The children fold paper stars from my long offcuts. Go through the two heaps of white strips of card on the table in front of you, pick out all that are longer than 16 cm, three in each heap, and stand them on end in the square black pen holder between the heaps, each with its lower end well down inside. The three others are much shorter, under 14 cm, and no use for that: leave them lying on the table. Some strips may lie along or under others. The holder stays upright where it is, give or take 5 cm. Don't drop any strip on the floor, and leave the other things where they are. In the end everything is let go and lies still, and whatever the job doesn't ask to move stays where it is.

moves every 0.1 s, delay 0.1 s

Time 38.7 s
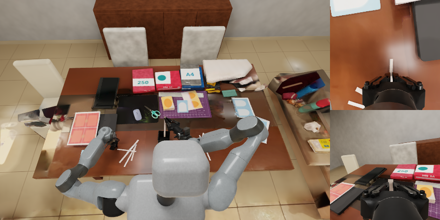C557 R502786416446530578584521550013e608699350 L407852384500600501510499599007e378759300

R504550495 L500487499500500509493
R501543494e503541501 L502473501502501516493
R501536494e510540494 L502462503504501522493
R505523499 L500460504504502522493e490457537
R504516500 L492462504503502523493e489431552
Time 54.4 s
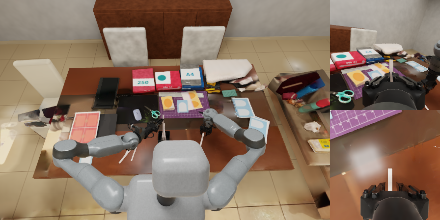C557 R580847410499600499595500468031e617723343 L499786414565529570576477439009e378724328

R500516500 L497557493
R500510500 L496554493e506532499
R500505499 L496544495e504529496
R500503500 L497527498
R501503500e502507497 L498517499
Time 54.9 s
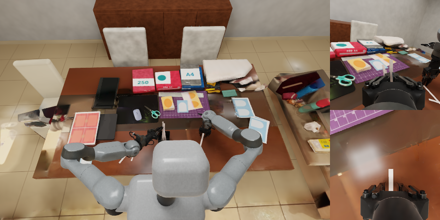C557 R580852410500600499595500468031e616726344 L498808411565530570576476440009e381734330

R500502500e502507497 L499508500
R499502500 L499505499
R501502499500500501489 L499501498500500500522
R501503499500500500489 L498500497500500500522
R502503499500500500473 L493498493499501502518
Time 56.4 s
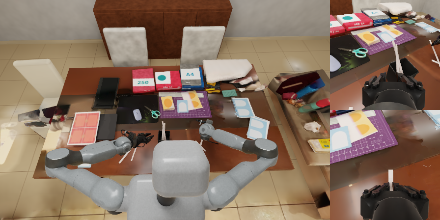C557 R582831419515586550595501470011e630721328 L476814398553567553580482443030e372723318

R480454505516488504491 L476513502491500510500
R469453497513487505491 L476514503491501510500e503498505
R467455495512489504491 L476514504491501510500e504498508
R459458495512490504491 L477513506492500509500
R456461495511490504491 L477513505492500509500
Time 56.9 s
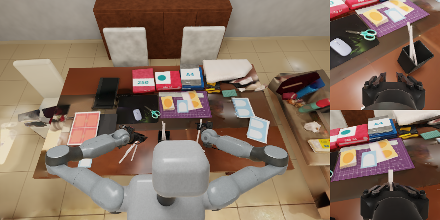C557 R566810420497571570599512492011e634719319 L464822399539583539582487444030e374720322

R452464496510490503491 L476516503491500510500
R451466497509491503491 L476515503490501510500e512485522
R447469496509491503491 L477515503490501510500e515482524
R445470496510491503491 L475515504491500510500
R443473495509490503491 L477516502491500510500
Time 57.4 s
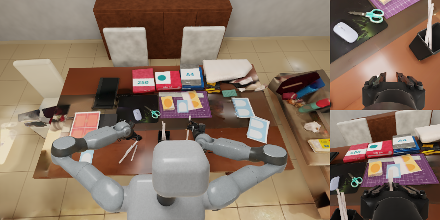C557 R542794419482557580598517510011e632719324 L453830399524595522583492445030e381713332

R442477494508490503491 L479516501491501510500e531468534
R441480495509490503491 L480516502491501511500
R439483493510489503491 L479518502492501512500
R445489492509489503491 L484518501492501510500
R451495491508490503491 L488517501493500509500e545485530
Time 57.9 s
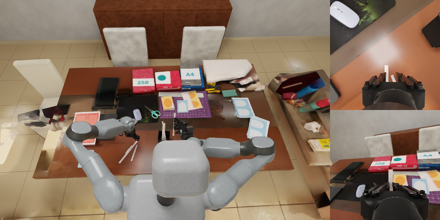C557 R513783417465542584594518530011e624722335 L447839398508600505583496444030e397704348

R465499493507492502491 L490513503495500507500
R475503493505493502491 L492510503497501505500
R488503496502497501491 L494506502e515497508
R497503499e497498504 L498502499e509496504
L497499501
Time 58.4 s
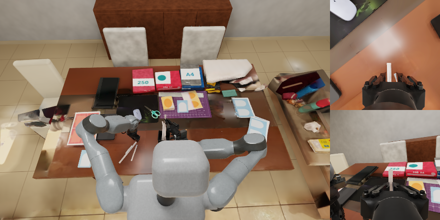C557 R503784414456534583590519540011e619725340 L445843398500600500582499443030e409701355

R500498501 L498499501
R500497501
R500498501
hold
hold
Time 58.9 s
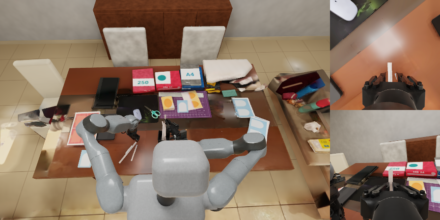C557 R503783415456534583590518540011e618726341 L444843398500600500582500443030e411701356

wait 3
R500512498 L499503500
R501524496 L498506500500499500500
R502546493 L497514499e515501508
R501559491 L498521499499498500500e521504511
R501557490 L497516499
R500547491 L497509500
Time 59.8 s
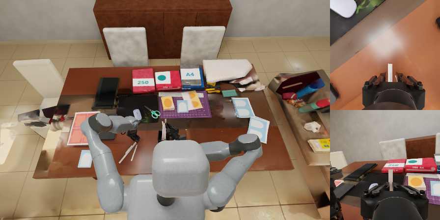C557 R503802413457533584590518539011e616733342 L443849398501600499584499446030e415701358

R500531494 L499505500e516496506
R500522495e499517495 L501504499e520493507
R499511497e502514493 L498502500
R501506498 L498502501
R502501499500500500522 L500503500
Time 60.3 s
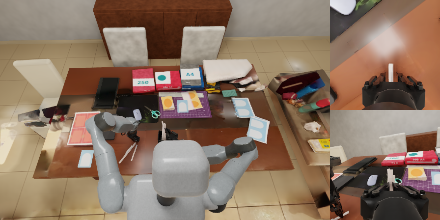C557 R503811411456534583590518540011e614739341 L443851399501600499584499446030e420701360

R503499498500500500522 L501503499e513497504
R508496489500500500516 L501503499500501500489e515496505
R511493481 L499502500500501501489
R522490469e525497474 L499502499500500501473
R531487462e533493463 L500502499500500500479
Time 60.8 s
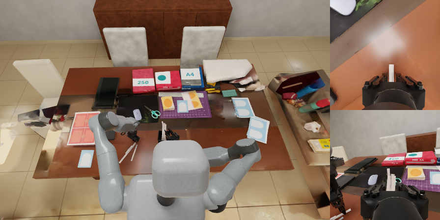C557 R506807404455533583589518541030e620737335 L443852399500600500584500445011e422699360

R541489461499502500540 L501493499503500498489
R545490464499502500540 L501484499507500495489e486480491
R544493472499501499540 L503470500513500491489
R543495479499501499530 L503461500517501489490
R535496487499502499518 L509459505517501488490
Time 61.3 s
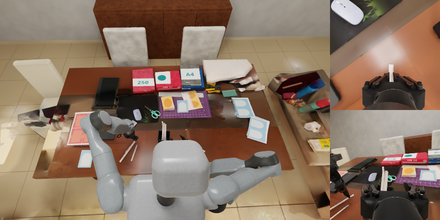C557 R525801388455533583589518542082e634730317 L444840402512597519584500445012e414691355

R528498492500502499508 L515461511517500488490e458485470
R514498496 L523470527514500490490e473499483
R507500499 L531479537510500492490
L535483546509501494490
L532487546507501495490
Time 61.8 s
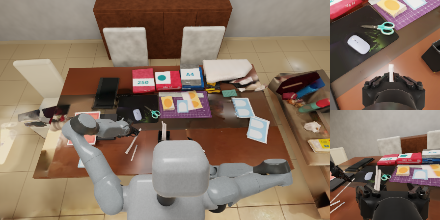C557 R531801386456534583590517540089e639725307 L455826416527587541584499445012e401686346

L520469528509499492490e483505490
L507450511511498489490e459496468
L508445498510498488490
L520444494510499488490
L528447492509499489490
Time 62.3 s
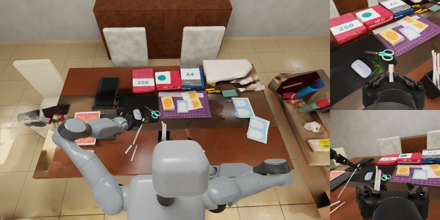C557 R531801386456534583590517540089e639725307 L462803423540572556585494447012e391686338

Re501503495 L531450492509499490490e477503475
Re501503495 L538453493509499490490e481509482
L541456493509499489490
L547462492509499489490
L548467493509499489490
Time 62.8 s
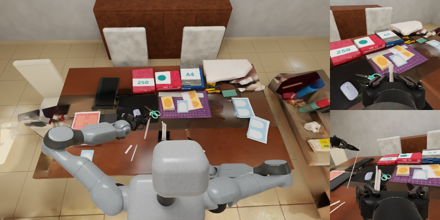C557 R531801386456534583590517540089e639726306 L479779422549552570585487449012e385687331

L548477491508500489490e504518514
L544484491508499490490e506524517
L533494491507499492490
L525499491505501493490
L511503495502500497490
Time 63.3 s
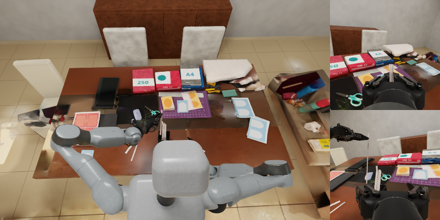C557 R531801386456534583590518540089e639726306 L498772419555533577583480449012e387694337

L504502498
L503499499
L502499499
L502499499
hold
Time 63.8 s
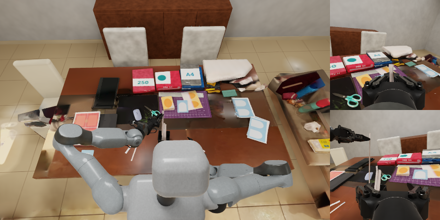C557 R531801386456534583590517540089e639726306 L498772418555532577584480449012e388696339

hold
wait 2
L500512498
L499524497
L496544495
L495555494e501542508
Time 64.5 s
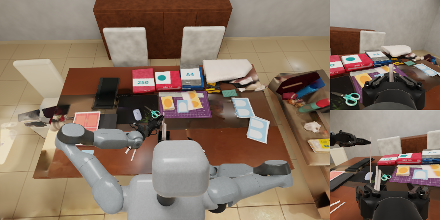C557 R531801386456534583590517540089e639726306 L499780417556531577583480448012e389701341

L495553494e498544504
L495542497
L497524500
L498517499e497518497
L498509500e494515494
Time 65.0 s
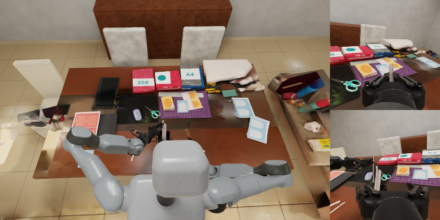C557 R531801386456534583590517540089e639726306 L499798414556532577583481448012e390714343

L497504502
L497499501500500500520
L496499499500500500520
L490496491500500500515
L485493482e479502478
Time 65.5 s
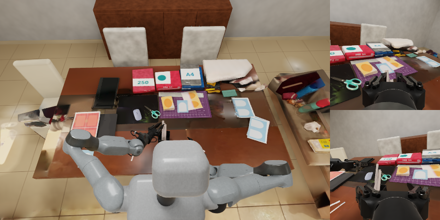C557 R531801386456534583590517540089e639726306 L497798413556532577583480448030e386717338

L474489472e467501462
L467486464
L462486464499500499540
L459487466499500499540
L459490474500499500540e470499432
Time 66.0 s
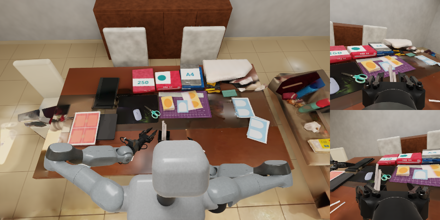C557 R531801386456534583590517540089e639726306 L479792397556532577583480448060e371715317

L463492479500499500529e477503434
L471494487500499499517
L479496493500500500507
L489499497
L496499500
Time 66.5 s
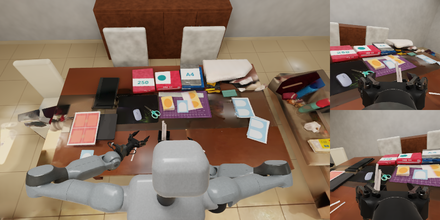C557 R531801386456534583590517540089e639726306 L466789391555532577583480448088e363715294

hold
hold
hold
hold
hold
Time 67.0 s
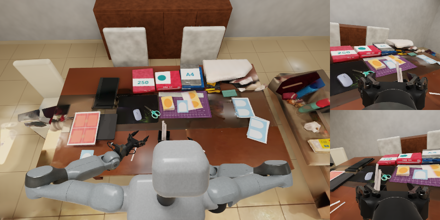C557 R531801386456534583590517540089e639726306 L466789391556532577583480448088e363715293

hold
hold
hold
hold
hold
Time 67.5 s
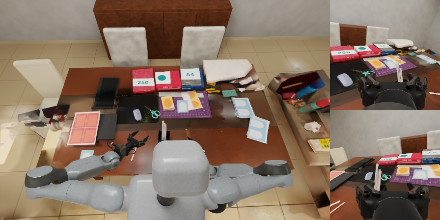C557 R531801386456534583590517540089e639726306 L466789391555532577583480448088e363715293

hold
hold
hold
hold
hold
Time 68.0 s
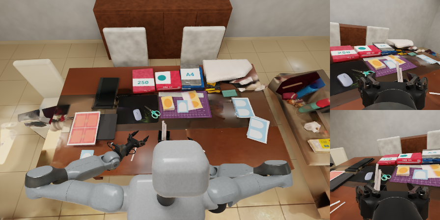C557 R531801386456534583590517540089e639726306 L466789391556532577583480448088e363715293

done
